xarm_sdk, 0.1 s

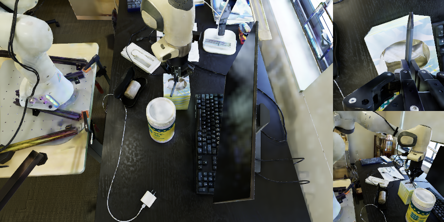R 520 -30 170, 1 -2 -100, 93 -36 2, 9. Camera 442 -538 880, 3 45 -89, 100 -7 0
arm.set_servo_cartesian([519.8, -30.3, 169.7, 179.0, 0.9, 69.2])
arm.set_gripper_position(82)

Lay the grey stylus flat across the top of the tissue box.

arm.set_servo_cartesian([526.1, -27.2, 157.8, 180.0, 0.1, 71.7])
arm.set_gripper_position(0)
